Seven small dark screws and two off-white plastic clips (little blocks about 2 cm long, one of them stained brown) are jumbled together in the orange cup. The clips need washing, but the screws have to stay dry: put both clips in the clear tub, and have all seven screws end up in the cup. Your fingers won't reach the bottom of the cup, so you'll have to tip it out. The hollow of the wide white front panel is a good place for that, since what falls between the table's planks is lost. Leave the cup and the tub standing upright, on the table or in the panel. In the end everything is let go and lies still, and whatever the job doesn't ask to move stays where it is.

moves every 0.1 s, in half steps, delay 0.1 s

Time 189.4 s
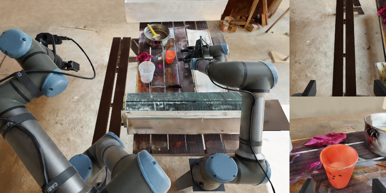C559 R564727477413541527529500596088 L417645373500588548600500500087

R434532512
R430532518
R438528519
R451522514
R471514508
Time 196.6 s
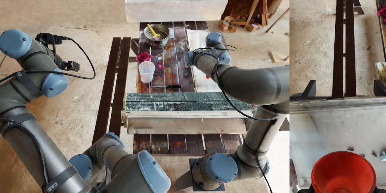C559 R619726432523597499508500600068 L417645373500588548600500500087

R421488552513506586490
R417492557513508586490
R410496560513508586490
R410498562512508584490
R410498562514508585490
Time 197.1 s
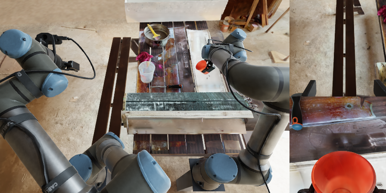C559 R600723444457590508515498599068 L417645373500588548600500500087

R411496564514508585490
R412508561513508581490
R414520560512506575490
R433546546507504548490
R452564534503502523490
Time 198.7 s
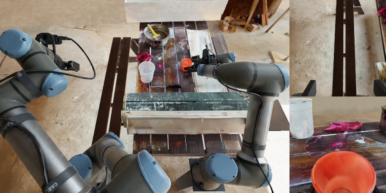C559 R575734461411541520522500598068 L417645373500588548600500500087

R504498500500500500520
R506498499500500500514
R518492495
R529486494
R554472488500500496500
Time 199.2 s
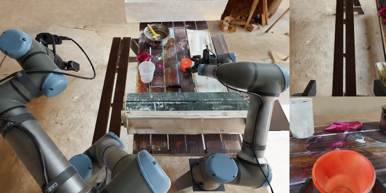C559 R577734460411541520522500598088 L417645373500588548600500500087

R575464484501500493500
R597450479498496465500
R603448478494492440500
R603446476490488420500
R598452476489488418500
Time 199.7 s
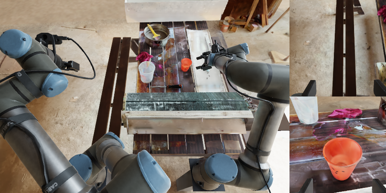C559 R595726456423562515518498598088 L417645373500588548600500500087

R590462478489488418500
R593470479490488415500
R590484478490488420500
R588490479491488421500
R566496484492490441500
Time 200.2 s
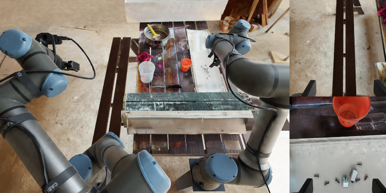C559 R616720451476597503507498600088 L417645373500588548600500500087

R546498490496494457500
R520502492498498483500
R509500495499500494500
hold
R504498498
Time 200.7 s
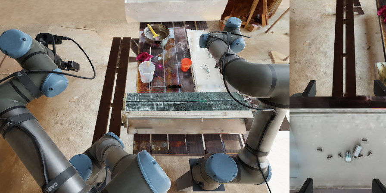C559 R623720449500600500503500600088 L417645373500588548600500500087

hold
hold
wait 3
R499500507500510500460
R498500514500522500460
R495506534500550500460
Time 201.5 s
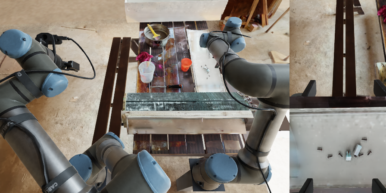C559 R624719450500600500507500600079 L417645373500588548600500500087

R493512547500572500460
R490538564500580500464
R488562569500572500472
R489582562500544500484
R489582548500524500500
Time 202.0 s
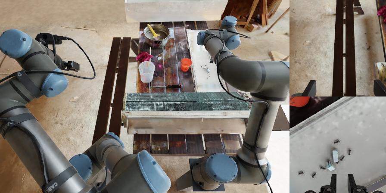C559 R623727462500600500555500583019 L417645373500588548600500500087

R492558524
R495534512
R496510502
R497506499
hold
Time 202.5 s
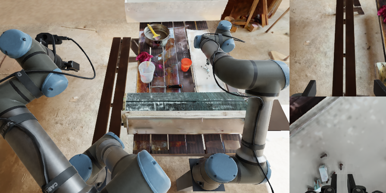C559 R622737467500600500560500580019 L417645373500588548600500500087

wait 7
R492506506
R486514512
R485522515
R489524513
R495524507
R497524504
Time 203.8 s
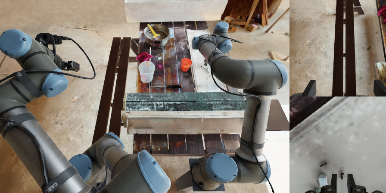C559 R619740468500600500560500580019 L417645373500588548600500500087

R500518500
R499516498
R500510500500500500481
R500510500500500500481
R502506499500500500482
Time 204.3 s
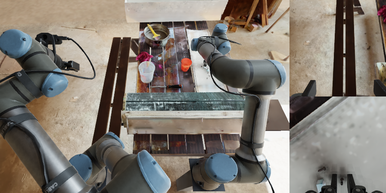C559 R619743469500600500560500580011 L417645373500588548600500500087

R501506497
R501504497
R501504497
R501504497
R501504497
R501504497
R501504497
R501504497
R501504497
R501504497
R501504497
R501504497
R494490497
R487476496
R467440492
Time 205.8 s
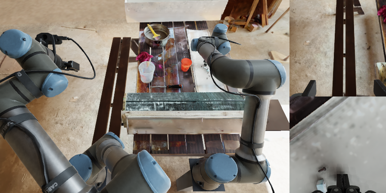C559 R619742468500600500560500580004 L417645373500588548600500500087

R454414490
R430402487
R418408484
R397432479
R388454475
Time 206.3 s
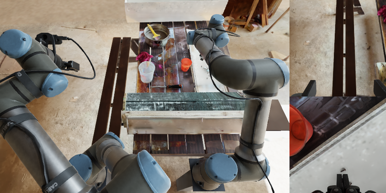C559 R605725466500600500560500580004 L417645373500588548600500500087

R381482474
R383494475
R412502482
R440500488
R475500495
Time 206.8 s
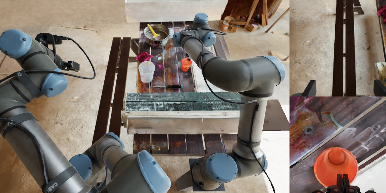C559 R581721460500600500560500580004 L417645373500588548600500500087

R489500497
hold
hold
R500520500
R500540500
R498562501
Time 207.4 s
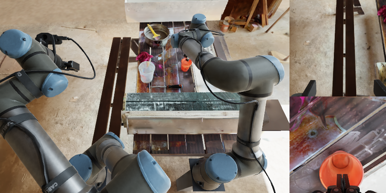C559 R579722460500600500560500580004 L417645373500588548600500500087

R498570501
R498558501
R499542498
R499520498499500498514
R499512498499500498506
